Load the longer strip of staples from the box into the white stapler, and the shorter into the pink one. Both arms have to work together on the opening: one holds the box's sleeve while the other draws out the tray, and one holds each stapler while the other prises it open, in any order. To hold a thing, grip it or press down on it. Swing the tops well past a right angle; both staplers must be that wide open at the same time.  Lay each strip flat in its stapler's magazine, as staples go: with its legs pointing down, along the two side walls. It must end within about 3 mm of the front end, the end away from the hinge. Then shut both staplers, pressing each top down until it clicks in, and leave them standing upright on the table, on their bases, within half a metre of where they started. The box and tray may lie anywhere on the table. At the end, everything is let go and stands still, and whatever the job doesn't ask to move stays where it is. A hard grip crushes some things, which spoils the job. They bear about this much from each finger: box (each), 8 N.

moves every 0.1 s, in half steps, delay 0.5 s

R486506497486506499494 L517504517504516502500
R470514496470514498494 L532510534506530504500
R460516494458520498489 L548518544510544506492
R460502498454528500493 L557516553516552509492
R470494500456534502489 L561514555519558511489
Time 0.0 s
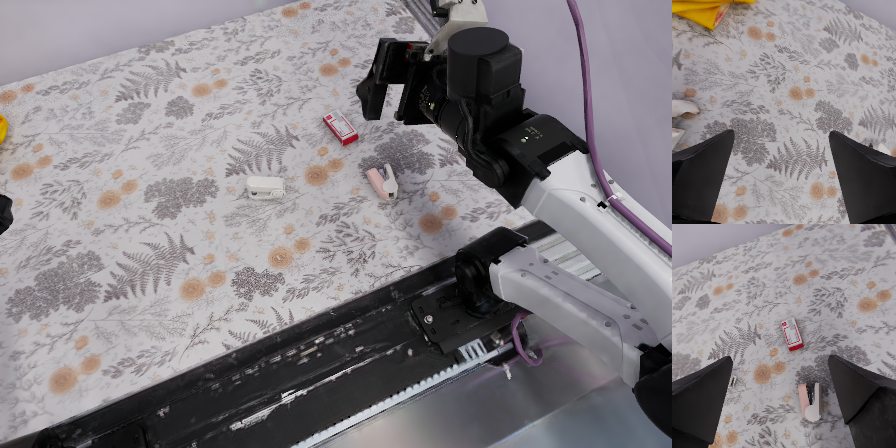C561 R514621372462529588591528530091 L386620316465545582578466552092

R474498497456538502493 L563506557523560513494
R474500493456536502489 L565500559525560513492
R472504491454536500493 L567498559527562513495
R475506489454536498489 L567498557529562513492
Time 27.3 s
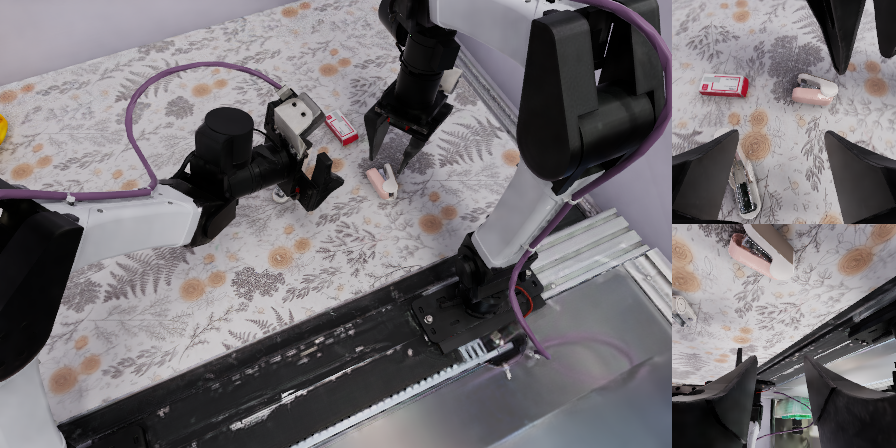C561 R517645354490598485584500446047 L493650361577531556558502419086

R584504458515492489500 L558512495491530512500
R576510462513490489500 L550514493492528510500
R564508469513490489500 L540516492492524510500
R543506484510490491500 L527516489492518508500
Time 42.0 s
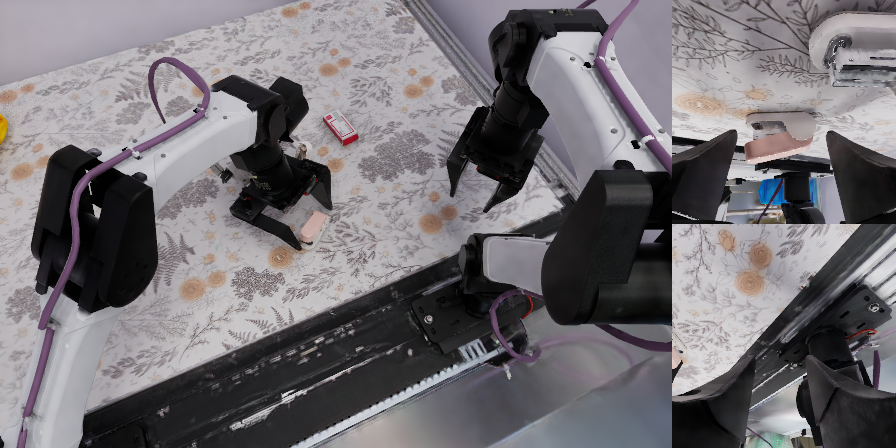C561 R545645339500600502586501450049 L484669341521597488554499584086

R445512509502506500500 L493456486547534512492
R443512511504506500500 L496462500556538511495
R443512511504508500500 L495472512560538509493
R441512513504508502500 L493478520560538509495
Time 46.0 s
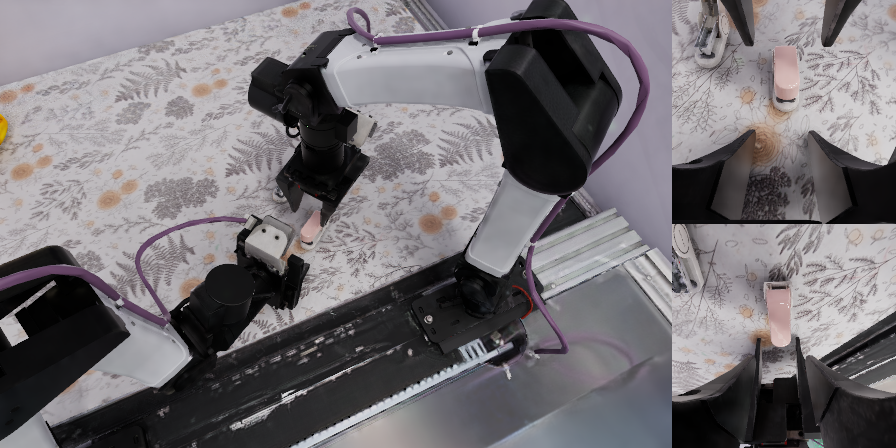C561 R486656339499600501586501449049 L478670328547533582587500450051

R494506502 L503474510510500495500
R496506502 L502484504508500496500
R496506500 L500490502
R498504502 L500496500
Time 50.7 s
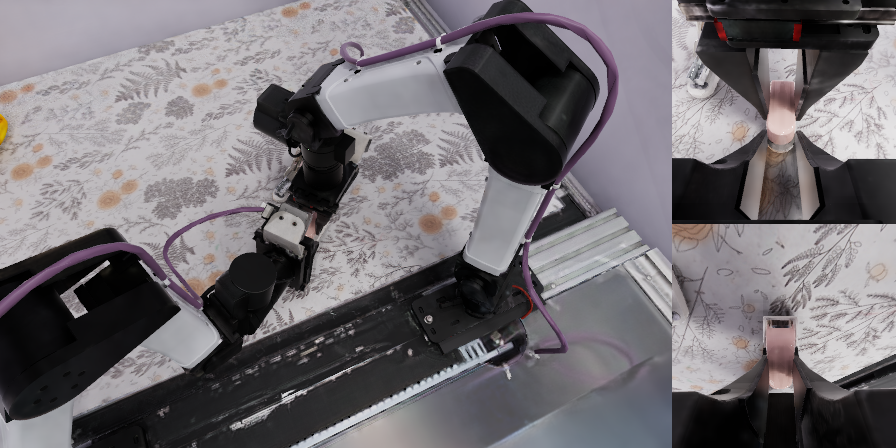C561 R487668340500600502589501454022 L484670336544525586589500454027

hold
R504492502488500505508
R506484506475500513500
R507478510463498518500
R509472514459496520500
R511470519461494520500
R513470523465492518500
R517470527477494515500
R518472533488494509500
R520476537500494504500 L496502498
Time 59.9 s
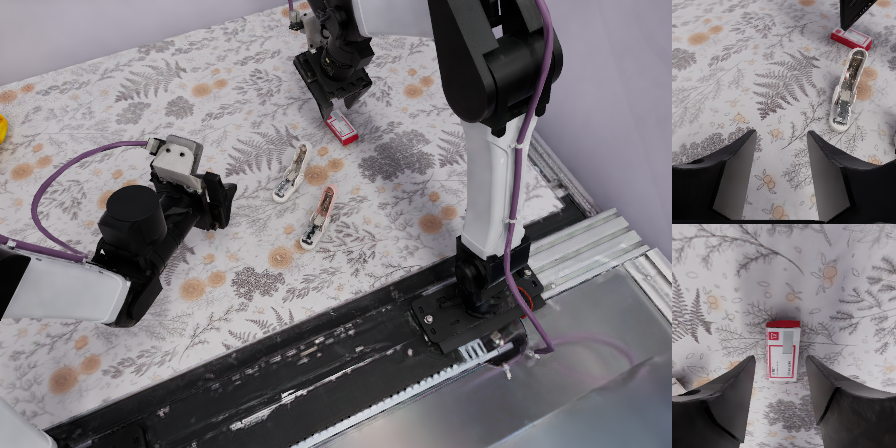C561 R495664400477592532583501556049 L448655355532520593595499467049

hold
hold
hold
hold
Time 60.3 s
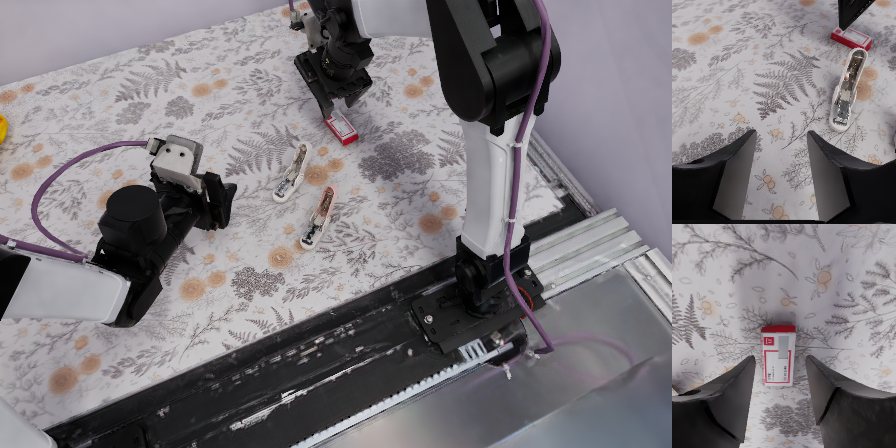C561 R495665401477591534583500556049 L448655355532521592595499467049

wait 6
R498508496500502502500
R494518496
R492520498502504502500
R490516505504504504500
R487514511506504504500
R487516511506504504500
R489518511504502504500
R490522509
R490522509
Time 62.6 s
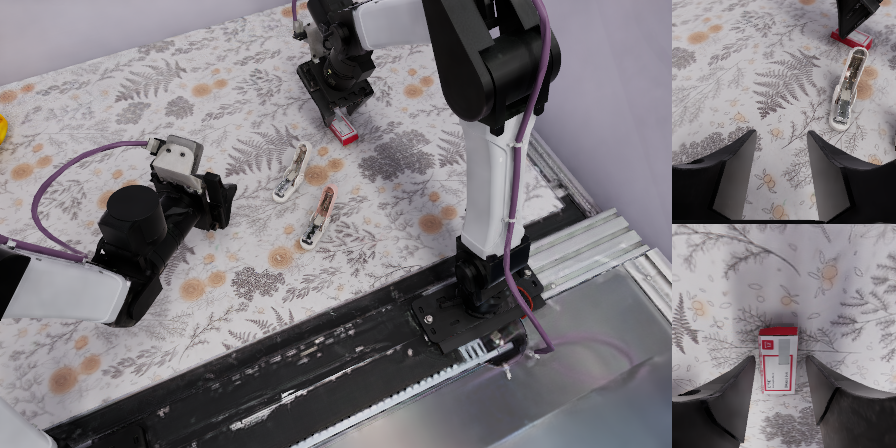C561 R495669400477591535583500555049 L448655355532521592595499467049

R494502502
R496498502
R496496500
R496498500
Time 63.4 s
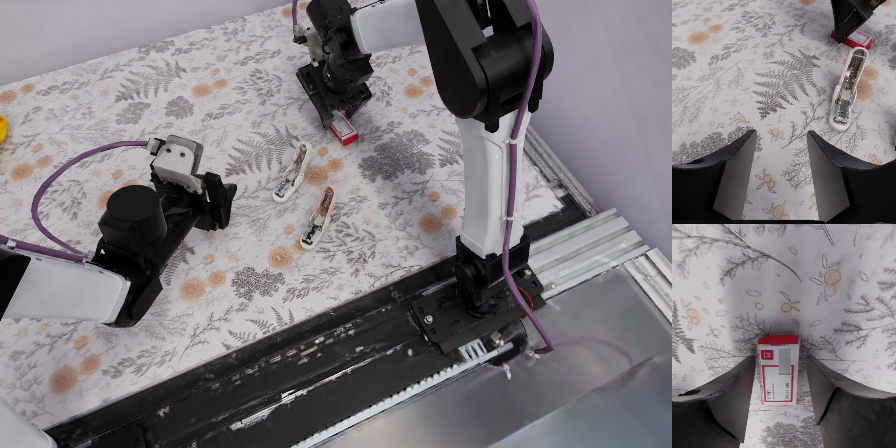C561 R495672401477591534584501555049 L448655355532521592595499467049

R500498500500500500495
R500498500500500500495
R500498500500500500495
R500498500500500500495
R500498500500500500495
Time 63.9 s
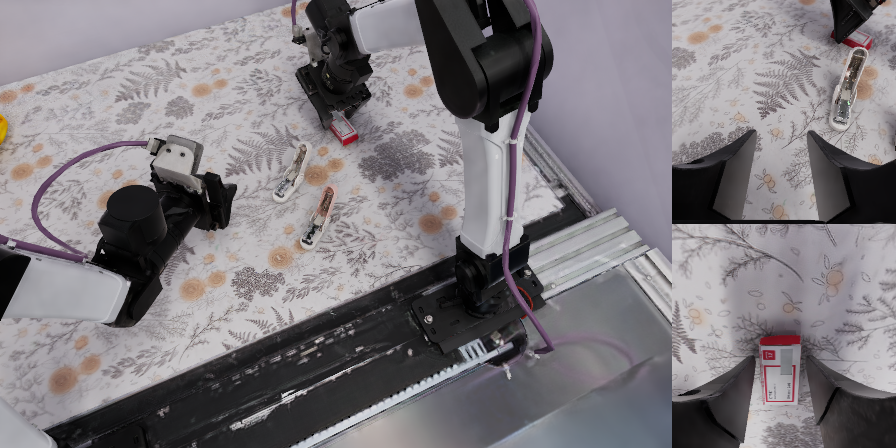C561 R495672400477591534584501555049 L448655355532521592595499467049

R500498500500500500495
R500498500500500500495
hold
hold
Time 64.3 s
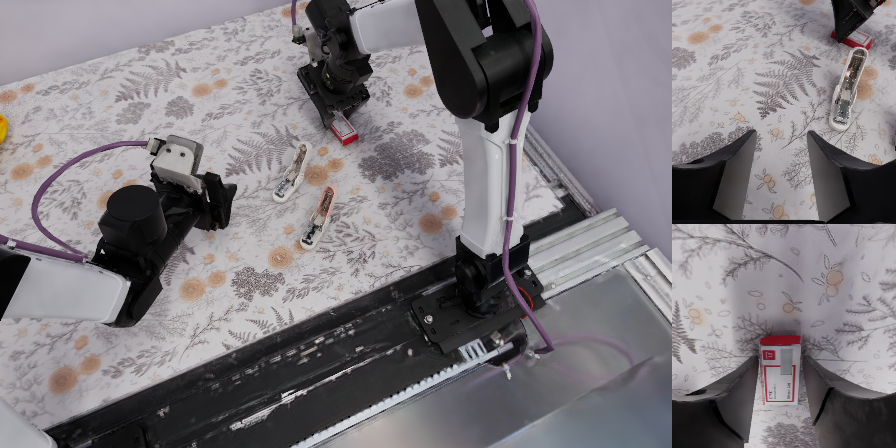C561 R495672400477591534584501555042 L448655355532521592595499467049

hold
hold
hold
hold
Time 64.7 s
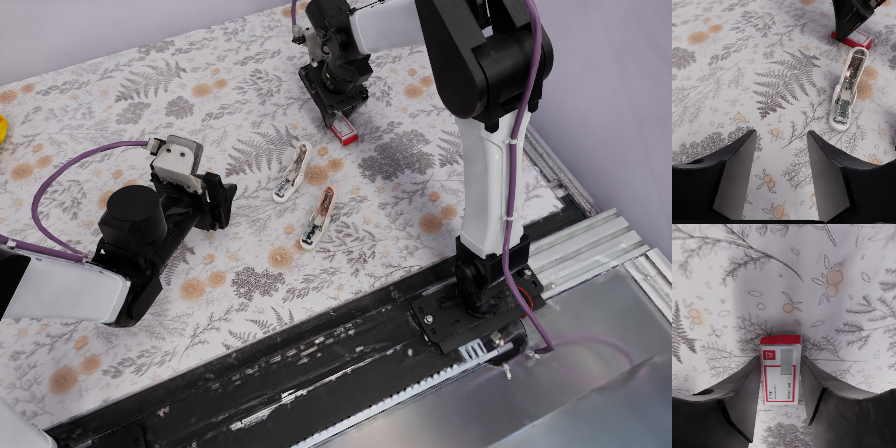C561 R495672400477591534584501555037 L448655355532521592595499467049

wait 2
R500492500
R500484500
R498474498
R496464498
R490448496
R484432499
R484436505508502502500
R490444507508502504500
R498458508508502502500
R499466510508502502500
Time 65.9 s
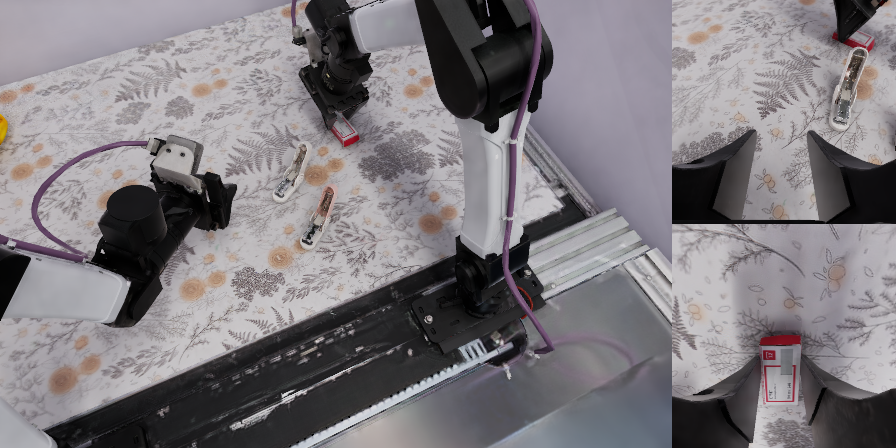C561 R495671399478592532584501555037 L448655355532521592595499467049

R499468512508502502500
R497468514508502502500
R497470514508502502500
R497476514508502502500
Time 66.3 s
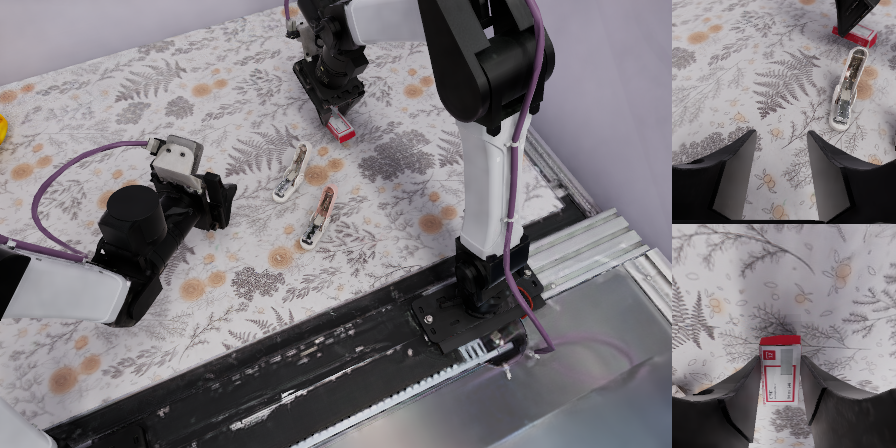C561 R493667398478592531583501555037 L448655355532521592595499467049

R500488508
hold
R502504502
R500506500
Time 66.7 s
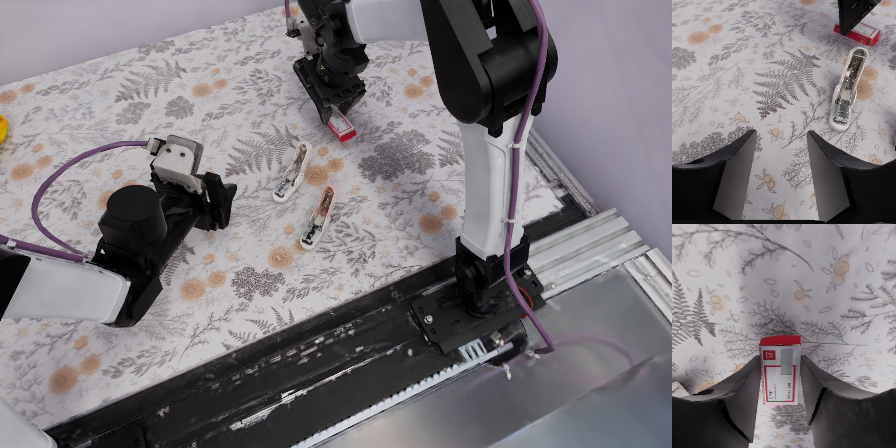C561 R493665398478592532584501555037 L448655355532521592595499467049

R500506500
R500506500
R500506500
R500506500
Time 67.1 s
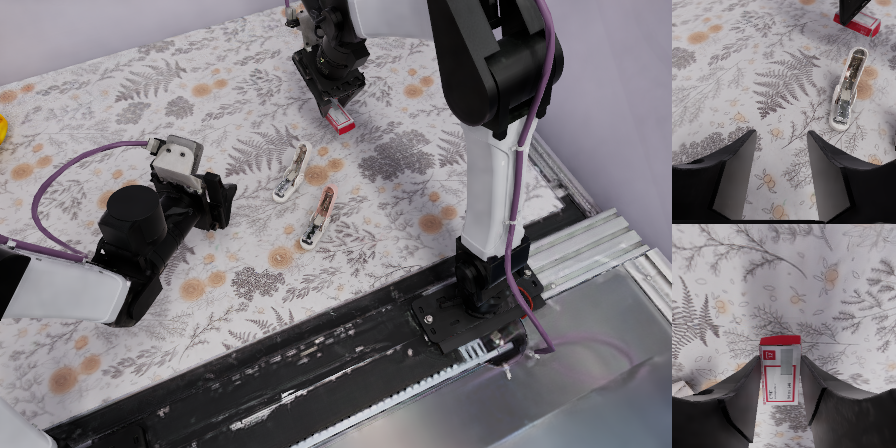C561 R493662399477591535584500554037 L448655355532521592595499467049

R500504500
R500506500
R502506500
R502506498
R502506498
R502506496
R502506496
R502506496
R502506496
R478508497498516500500
R452510498496530500500
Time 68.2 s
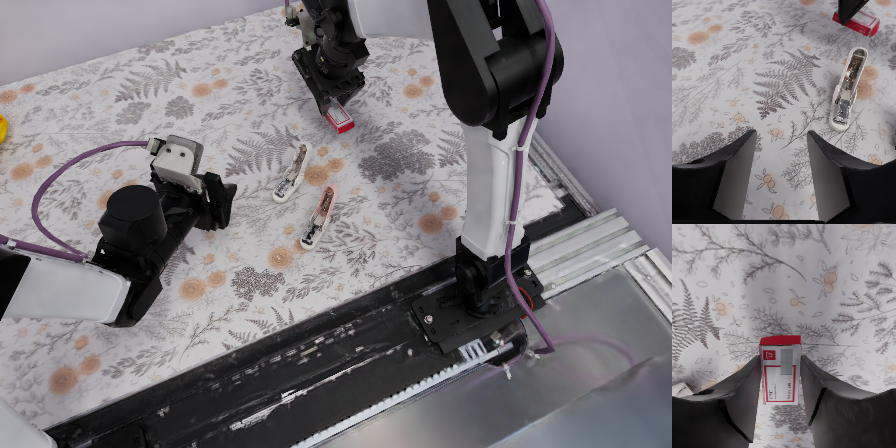C561 R492662400477590536584500554037 L448655355532521592595499467049

R428514494496544500500
R414514496498552500500
R420510490498558500500
R433508487498564500500
R439508481498566498500
R445510473496566498500
R450514459496566496500
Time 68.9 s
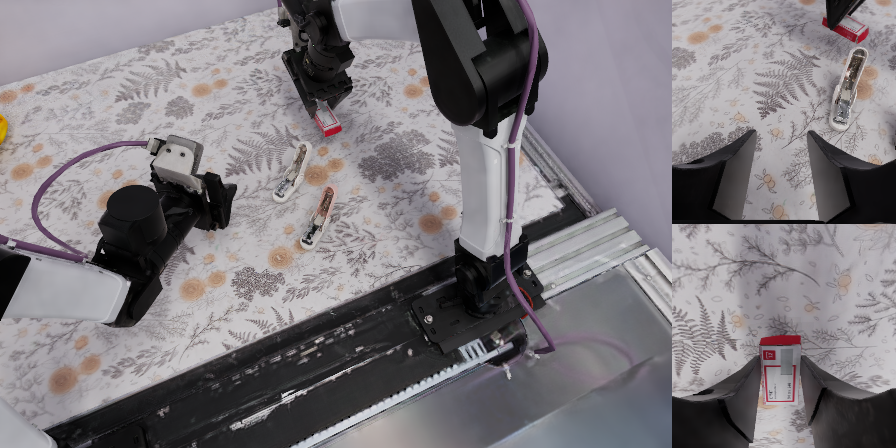C561 R485664399480591538590501544037 L448655355532521592595499467049

R456514450496566494500
R478512463496550494500
R484510463498546492500
R492510468498542492500
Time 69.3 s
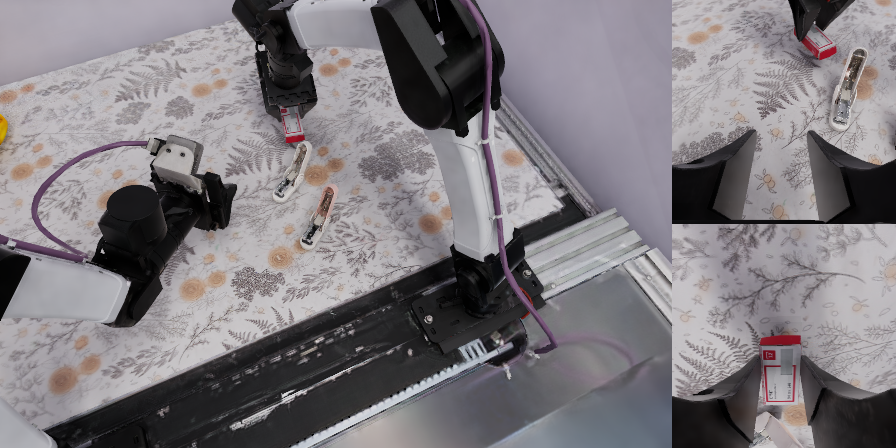C561 R472665397489590541598503520037 L448655355532521592595499467049

R488508467500540492500
R491508472500532492500
R495512472499526490500
R501514480499522490500
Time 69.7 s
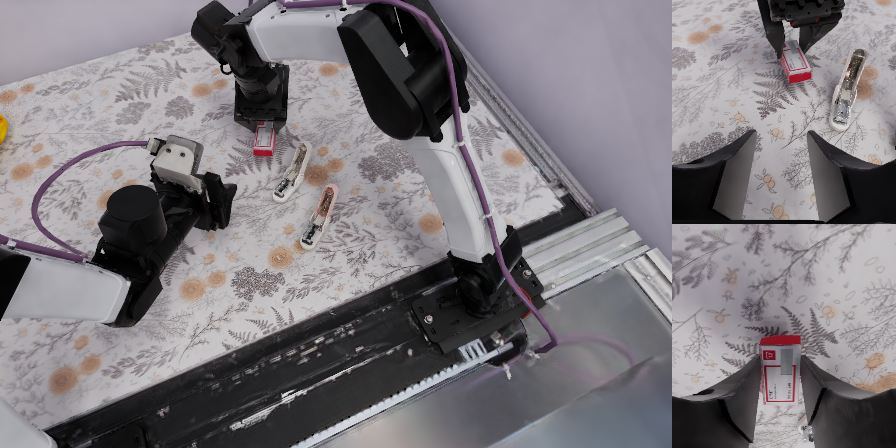C561 R463666389499591541600504493037 L448655355532521592595499467049

R503514486501518490500
R505516484501516490500
R505514486501512490500
R504516490501508490500
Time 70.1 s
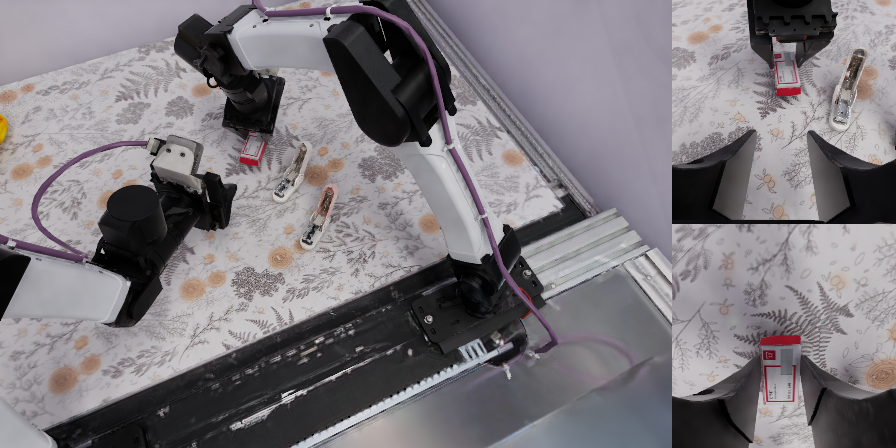C561 R460667386505591540598504479037 L448655355532521592595499467049

R506518494501504490500
R508518498501502490500
R508512498501502490500
R510510499501500490500
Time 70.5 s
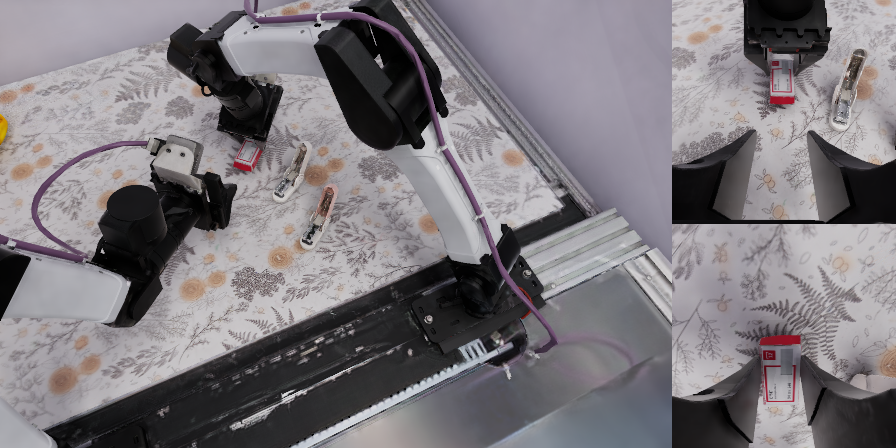C561 R458669384508592540595504470037 L448655355532521592595499467049

R510510499501500490500
R508508498501500490500
R508508498501500490500
R508506498500500492500
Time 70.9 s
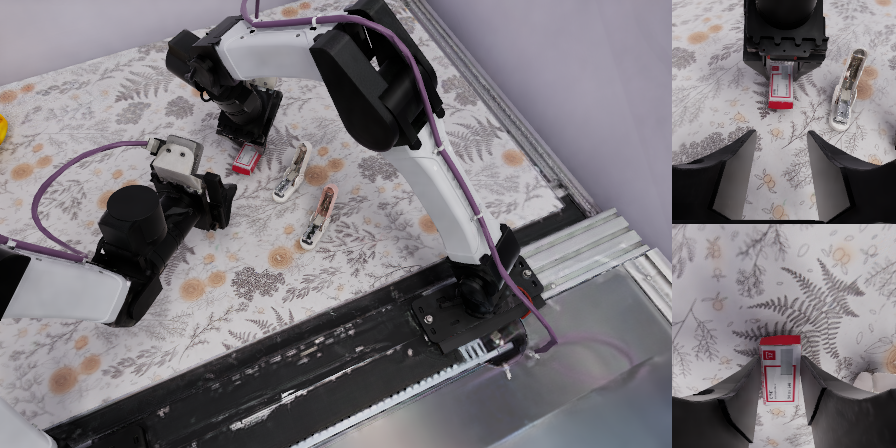C561 R458670383509592539595504468037 L448655355532521592595499467049

R506502498
R506498496
R504498498
hold
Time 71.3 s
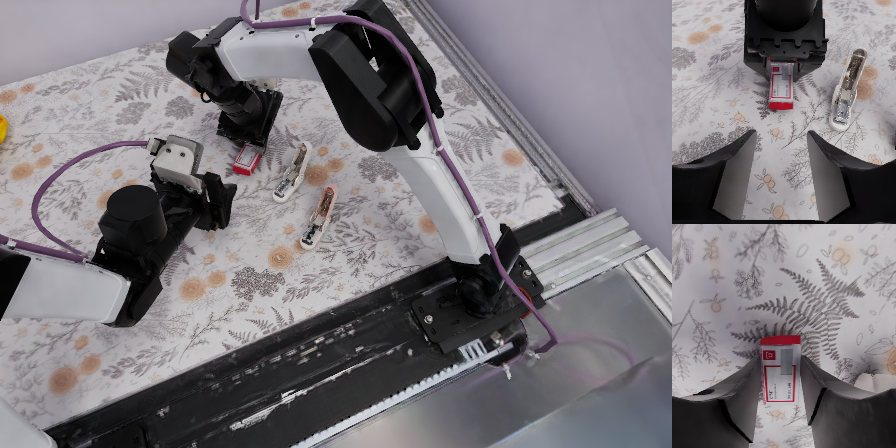C561 R458671384511591539594503467037 L448655355532521592595499467049

hold
hold
hold
hold
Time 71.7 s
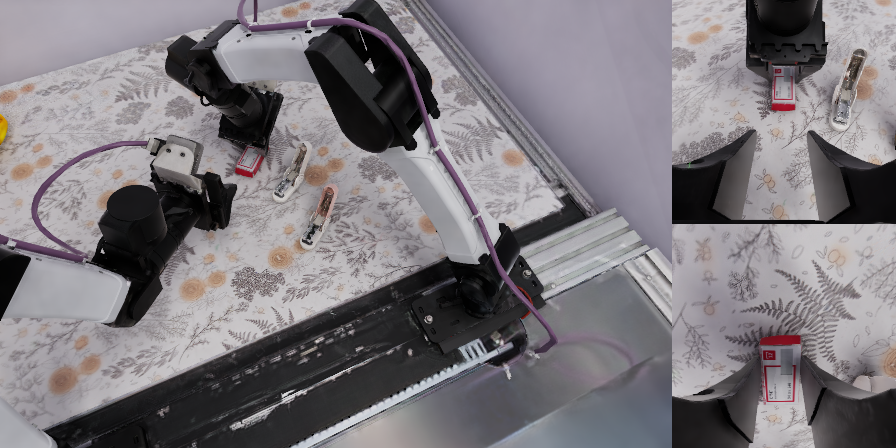C561 R459672383513591539595500467037 L448655355532521592595499467049

L507518514
L515532529
L516534531
L518524531
L517506529510500497500
L514498531512500495500
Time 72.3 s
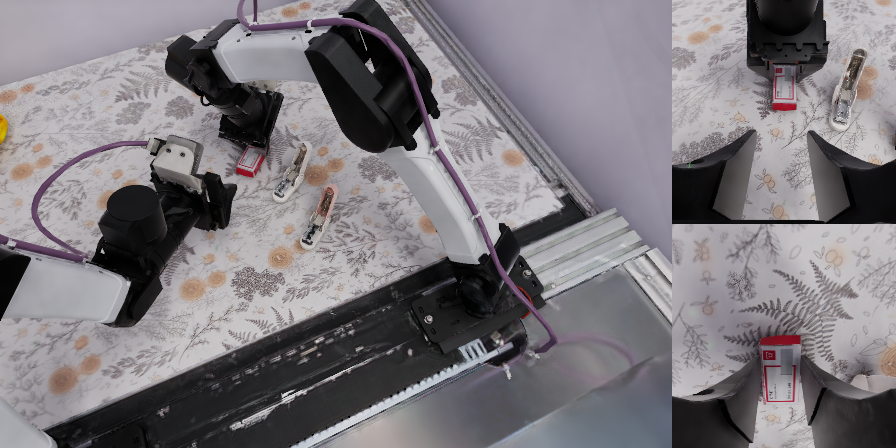C561 R459671383513591539595500467037 L448655355532521592595499467049

L513500527512500495500
L507494518510500497500
L507490518510498497500
L507486518508498496500
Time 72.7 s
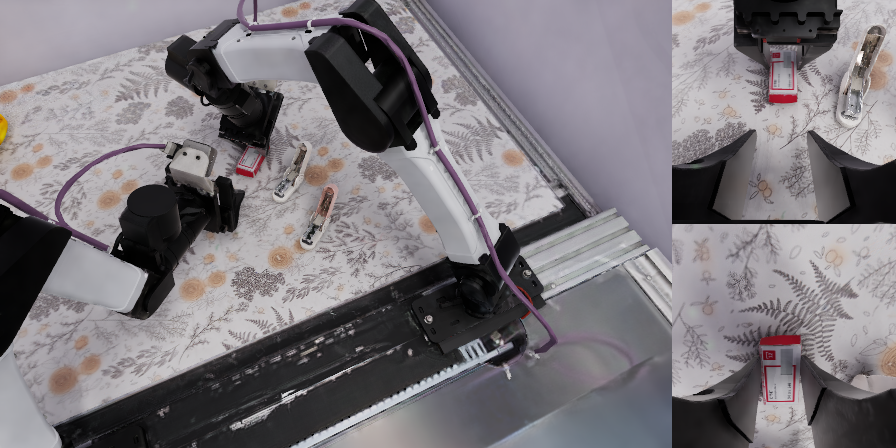C561 R459671383513591539595500467037 L450664359532525591594500467049

L507490520508498496500
L507498520506498496500
L507500518506498498500
L505498514506498498500
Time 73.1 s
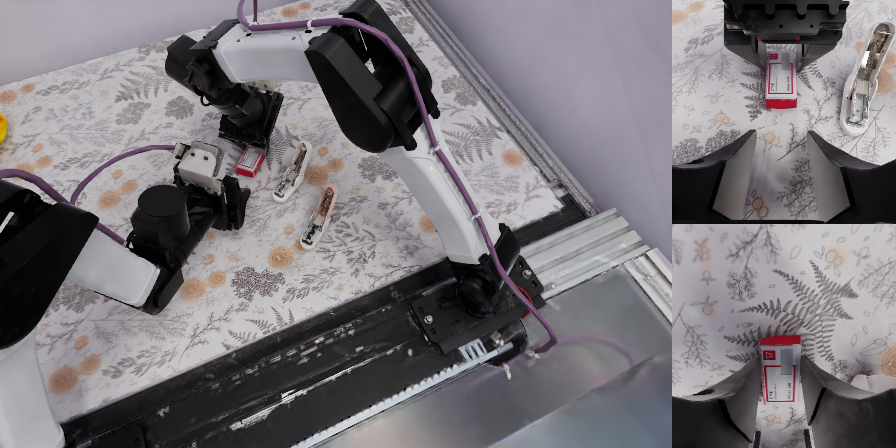C561 R459671383513591539595500467037 L451667361533524591594499467049

L503490510506500498500
L504484508506500496500
L502484508506500496500
L504484506506500496500
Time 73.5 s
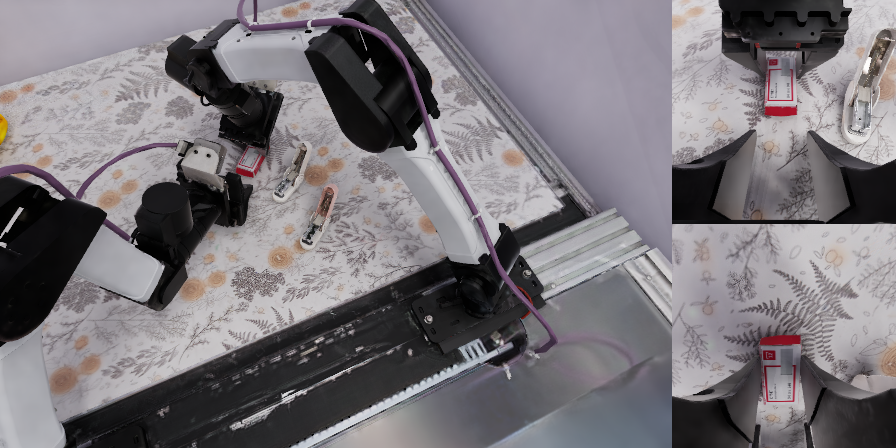C561 R459671383513591539595500467037 L452668363533523592594499467049

L504484506506500496500
L504486506506500498500
L502490504
L500494502
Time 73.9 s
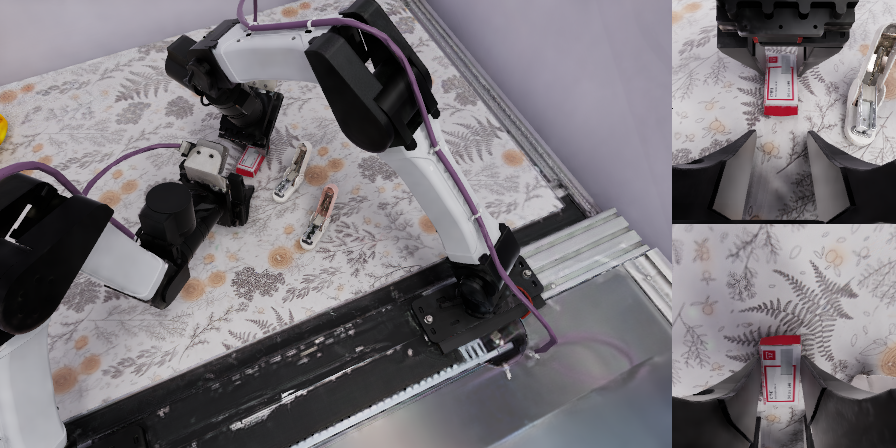C561 R459671383513591539595500467037 L452669364532523592594500467049

hold
hold
hold
hold
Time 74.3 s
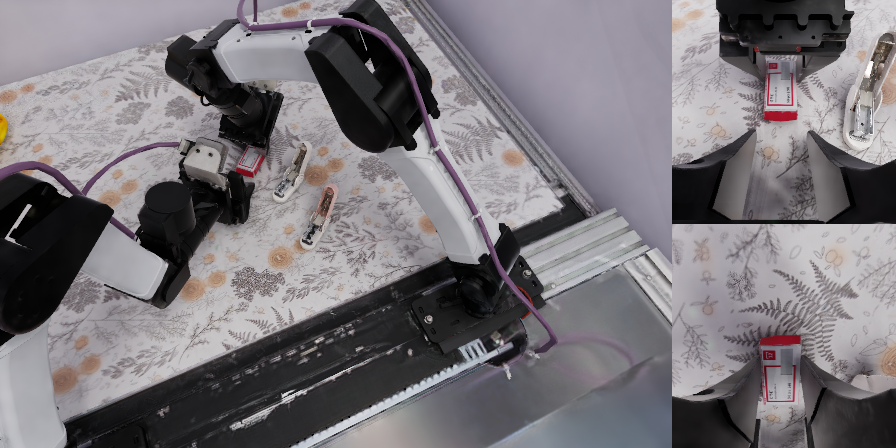C561 R459671383513591539595500467037 L453668365533521592594499467049

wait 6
L502508506
L503512512
L505514518
L505512520
L507508520
L507508518
L507512518
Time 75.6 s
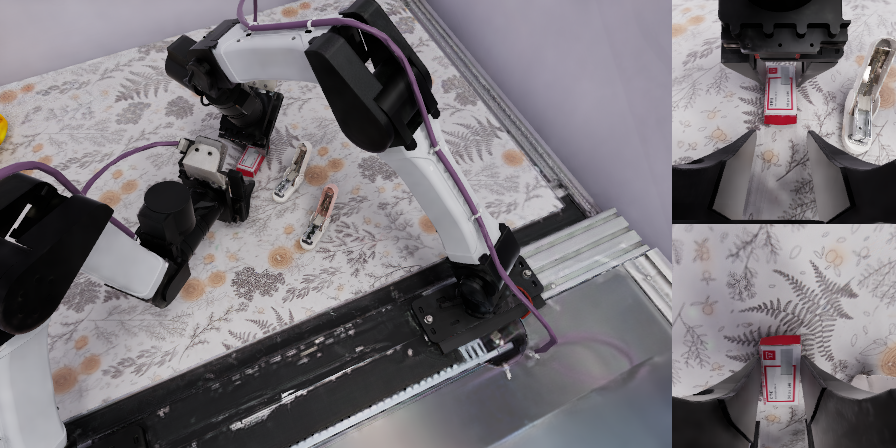C561 R459671383513591539595500467037 L453667365533520592594499467049

L503512512
L504510508
L502506504
L502506504
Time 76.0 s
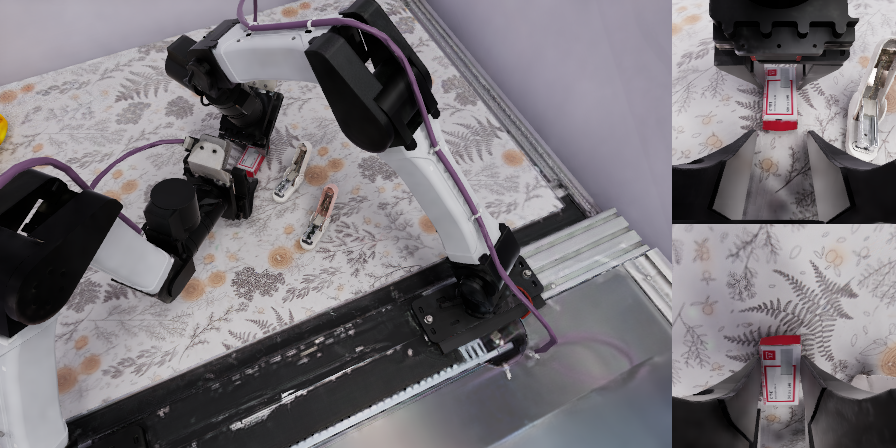C561 R459671383513591539595500467037 L454669367533520592594499467049

L500506504
L502506502
L502506502
L502506500
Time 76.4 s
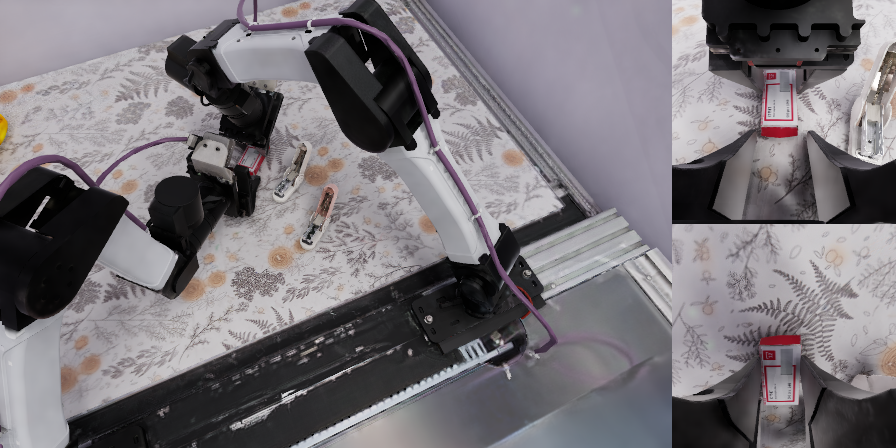C561 R459671383513591539595500467037 L454670369533519592594499466049

L498506500
L498506498
L500504498
hold
hold
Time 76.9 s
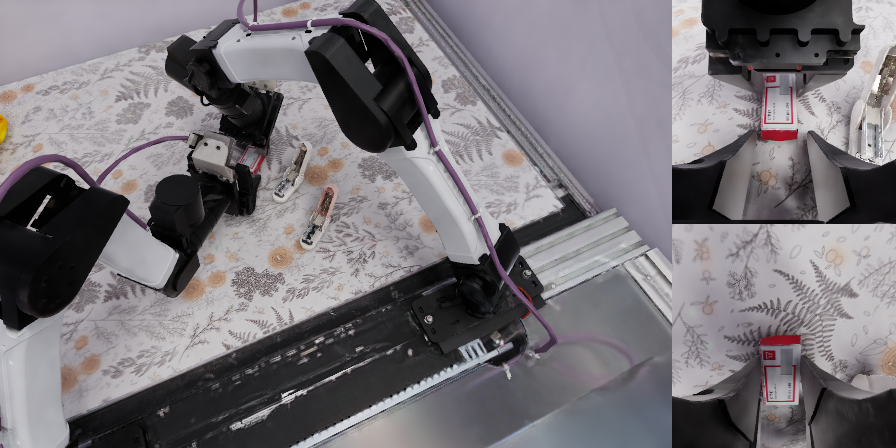C561 R459671383513591539595500467037 L455670370533519592594499466049

hold
L498502500500498500495
L498502500500498500495
L498502500500498500495
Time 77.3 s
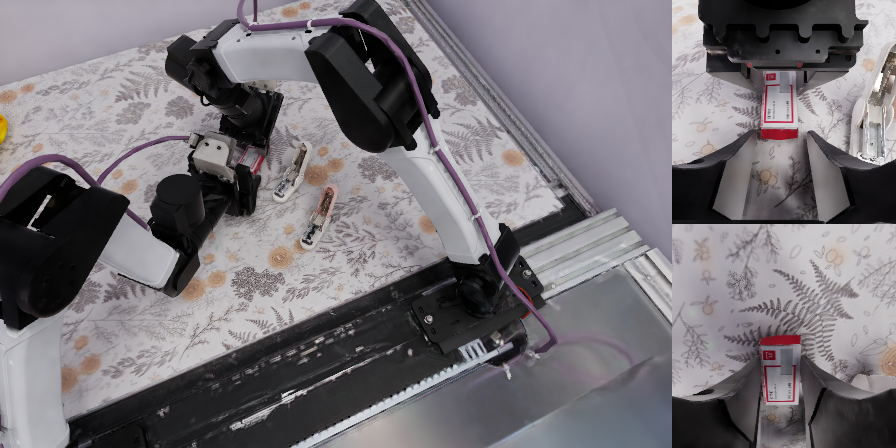C561 R459671383513591539595500467037 L455670370533520592594499466049

L498500500500498500495
L498500500500498500495
L498500500500500500495
L498500500500500500495
L500500500500500500495
L502502498500500500495
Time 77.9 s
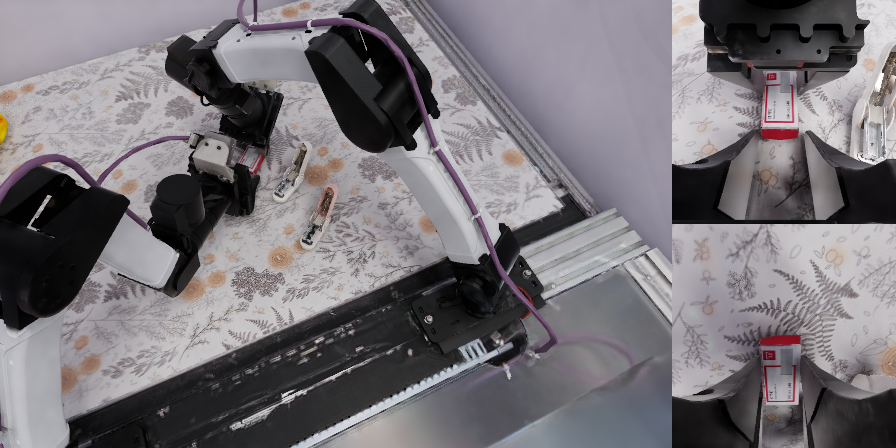C561 R459671383513591539595500467037 L454670370533520592594500467044

L502500498500500500495
L500500500500500500495
hold
hold
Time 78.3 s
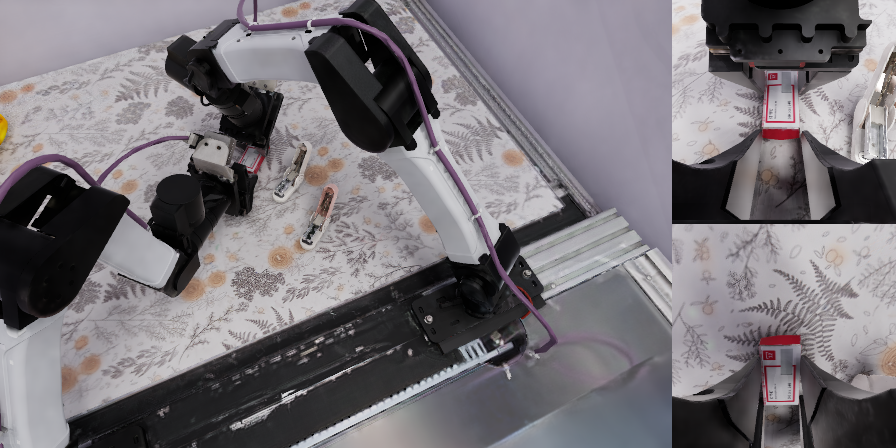C561 R459671383513591539595500467037 L454670370532520593594500467038

hold
hold
L496500492
L495500486
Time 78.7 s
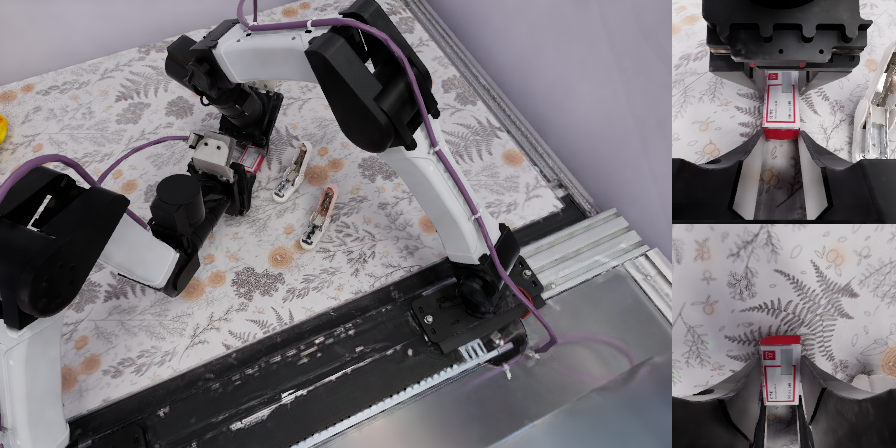C561 R459671383513591539595500467037 L454670370532520593595500468033

L489502471
L486502455
L481502443
L479502439
L479502437
L479502439
L479502439
L479502439
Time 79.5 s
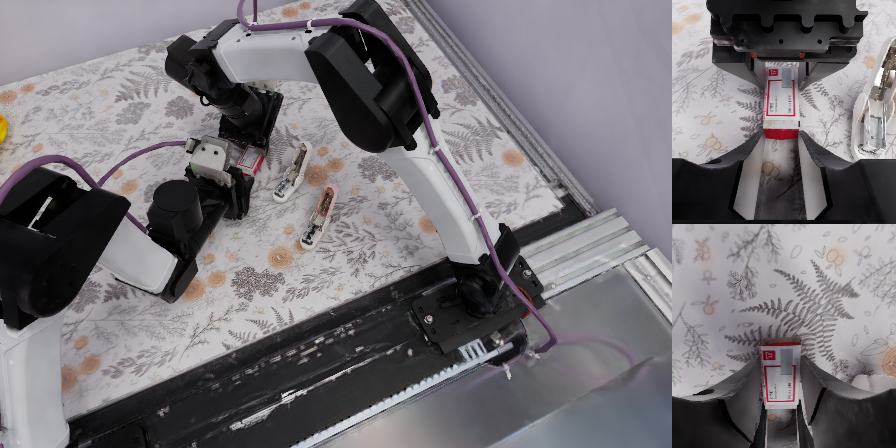C561 R459671383513591539595500467037 L453670367532518593595500467033

L481502437
L481502437
L485500447
L486500457
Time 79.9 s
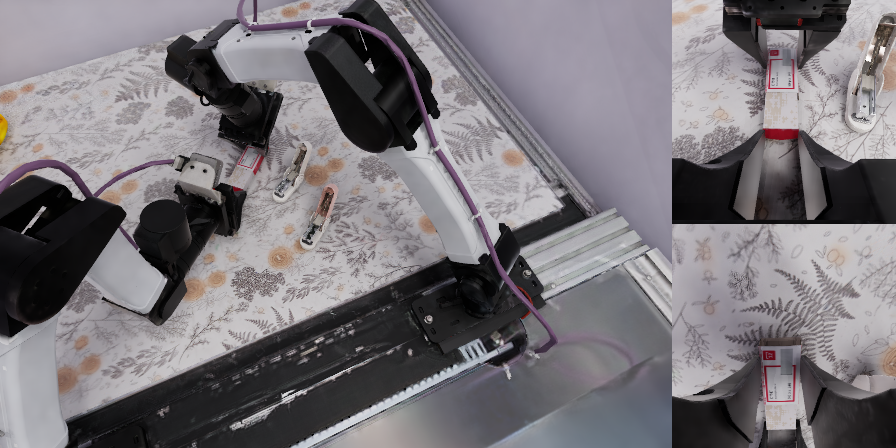C561 R459671383513591539595500467037 L450670360532518593594500467033

L490492469
L493486476
L495476480
L497466486
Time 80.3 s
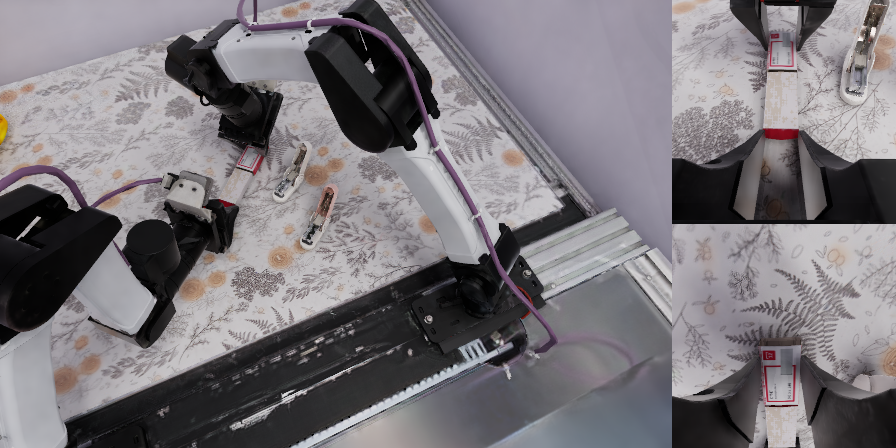C561 R459671383513591539595500467037 L448670352532518593594500467033

L498458492
L498458494
L488468503498498498500
L477476513496494500500
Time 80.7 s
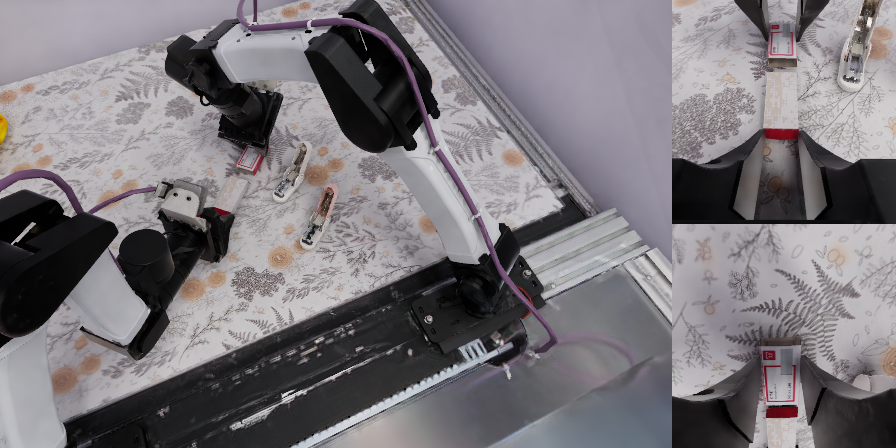C561 R459671383513591539595500467037 L447670349532520593594500467033

L458482534498490498500
L441480555500484498500
L443474561504486496500
L449482560504488498500
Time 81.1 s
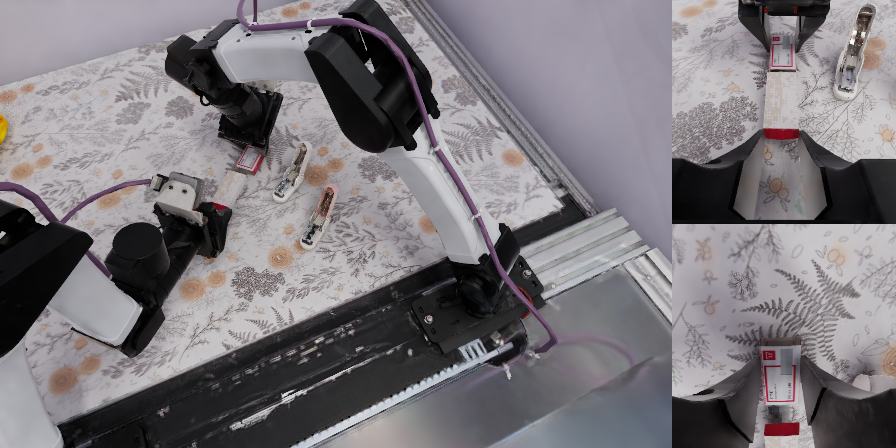C561 R459671383513591539595500467037 L447665349532519593595500467033

L457492550500490498500
L462502546498492500500
L475502529
L481508521498498500500
